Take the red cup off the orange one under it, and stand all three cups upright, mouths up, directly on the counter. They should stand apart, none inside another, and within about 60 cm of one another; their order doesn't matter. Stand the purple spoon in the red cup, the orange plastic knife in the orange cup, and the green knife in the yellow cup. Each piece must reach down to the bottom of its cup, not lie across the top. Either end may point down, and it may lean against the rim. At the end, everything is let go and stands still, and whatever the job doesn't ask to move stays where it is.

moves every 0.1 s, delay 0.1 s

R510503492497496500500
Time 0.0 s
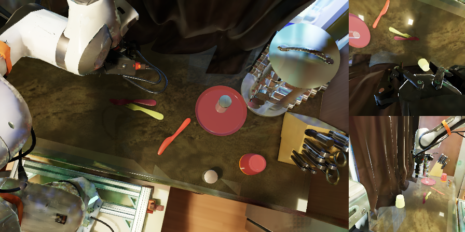C578 R457701333496600505400496501087e418592226

R521506484493493500500
R532509476490489499500
R540510471488488499500
R543509470487487499500
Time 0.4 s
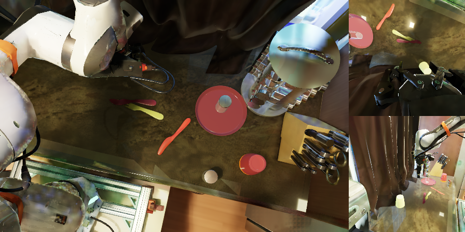C578 R463703328497600499400497494087e419592228

R544508471486487499500
R543508471486487498500
R543508472486486498500
R543508471486486498500
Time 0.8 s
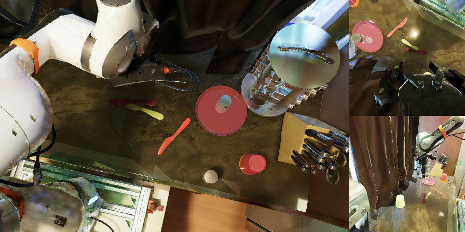C578 R475707319500599487402498482087e421592232

R543508471487486497500
R544508471487487497500
R543507470487487497500
R543507470487487497500
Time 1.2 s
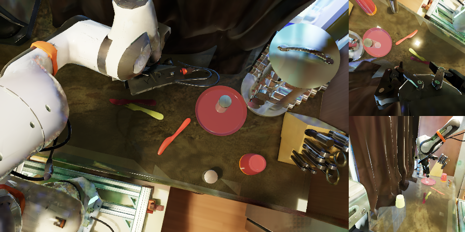C578 R486711310507597476405499469087e424592236

R543507470487487496500
R543507470487487496500
R543507471487487496500
R544507472488487495500
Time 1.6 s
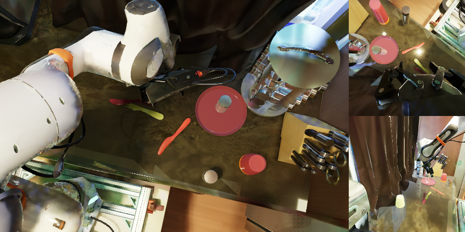C578 R497713302514593467409499459087e426593240

R545507472489487495500
R545508473490487494500
R545510474491486494500
R544511474491486494500
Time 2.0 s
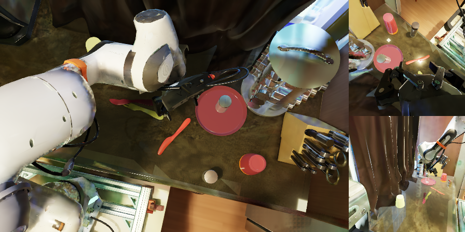C578 R509715293524588458414498449087e428594243

R543512474491486494500
R542513473492486494500
R541513473492486493500
R540513472492486493500
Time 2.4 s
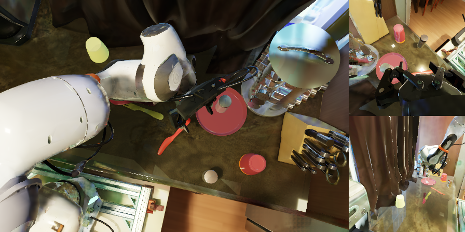C578 R521718285536581453422499438087e431595246

R540513473493486493500
R539513473494487493500
R539514474494488492500
R539514474494488491500
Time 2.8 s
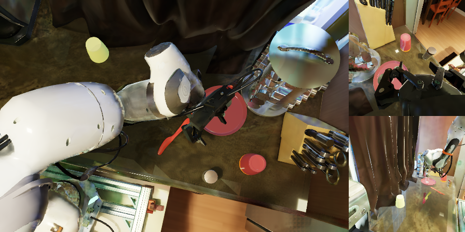C578 R535722276550572452433498426087e435596249

R538515475495488491500
R527512483497492494500
R524512484498493495500
R523510487499493495500
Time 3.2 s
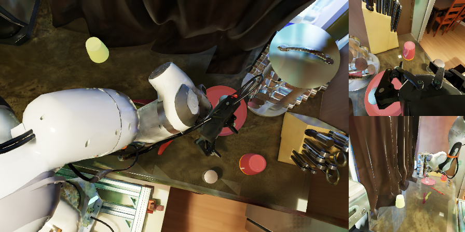C578 R544725269559566454440498420087e438598251

R524508489499493494500
R520507490499495495500
R518507492500496496500
R517507496500496496500
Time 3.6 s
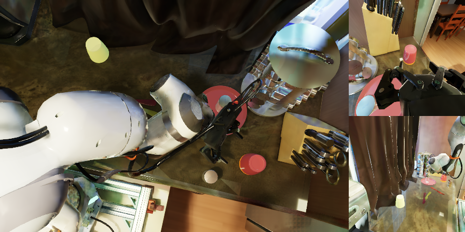C578 R549727265565561456445498416087e441599253

R516506497500496496500
R515506497500496497500
R514506497501496497500
R514506497501497497500
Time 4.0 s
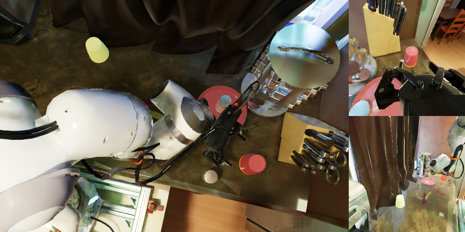C578 R552729264569558457449498414087e443601255

R514505496501497497500
R512504497501498498500
R509503499
R507502500
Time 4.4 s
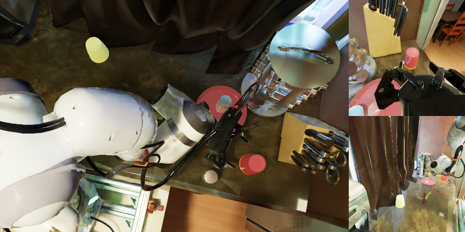C578 R554730263571556458451498413087e444602257

R506501501
R506500501
R505500500
R503500500
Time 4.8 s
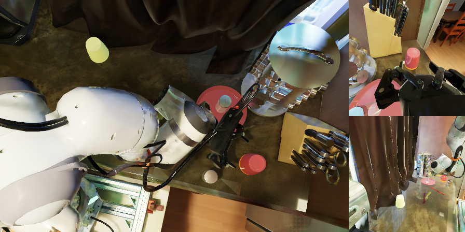C578 R555730263572556459451499413087e445602257

hold
hold
hold
hold
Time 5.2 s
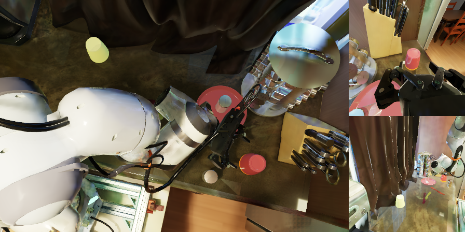C578 R556731263572557460451500413087e445603258

R507506496
R515512492
R523518488
R529522485
R530523486
